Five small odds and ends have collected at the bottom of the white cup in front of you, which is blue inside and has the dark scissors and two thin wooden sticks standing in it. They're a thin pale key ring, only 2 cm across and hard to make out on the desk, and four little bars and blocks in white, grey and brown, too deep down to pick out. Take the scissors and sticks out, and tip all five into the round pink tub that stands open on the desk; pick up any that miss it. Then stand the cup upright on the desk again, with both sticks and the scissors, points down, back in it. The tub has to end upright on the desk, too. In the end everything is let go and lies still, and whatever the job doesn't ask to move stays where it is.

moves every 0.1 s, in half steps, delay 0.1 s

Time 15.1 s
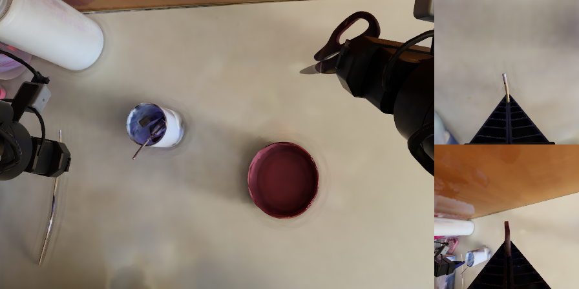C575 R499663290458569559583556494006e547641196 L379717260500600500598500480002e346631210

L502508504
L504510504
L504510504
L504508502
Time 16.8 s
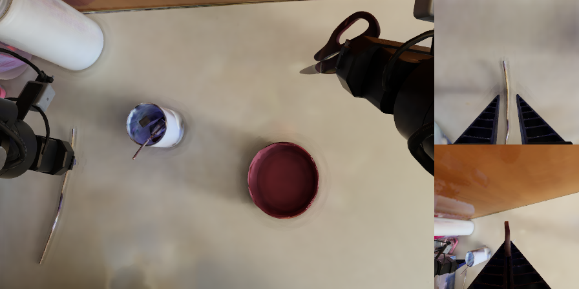C575 R499663290458569559583556494006e547641196 L380719261500600500598500480027e347632211

hold
hold
L500484500
L502470500
L508452500508504498500
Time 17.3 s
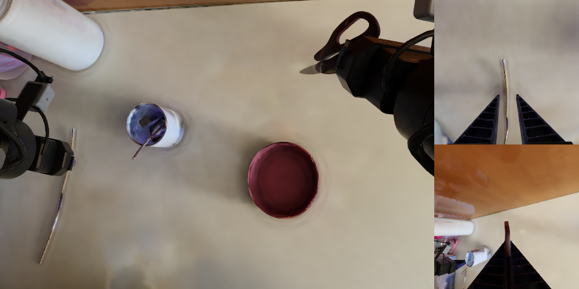C575 R499663290458569559583556494006e547641196 L380717260500600500598500480027e345631210

L518444501516510497500
L526456495524516495500
L534468494530520491500
L539476488530520491500
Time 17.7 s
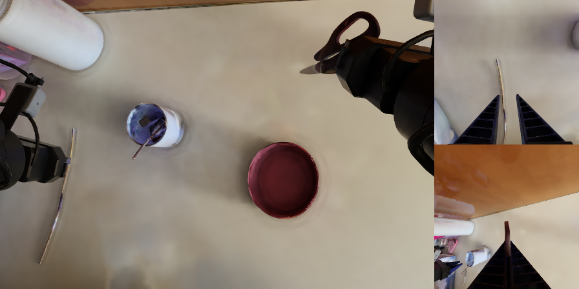C575 R499663290458569559583556494006e547641196 L385708261505598517595501470027e340628205

L539476490530520491500
L541476490530522491500
L539476490532520491500
L541476488530520491500
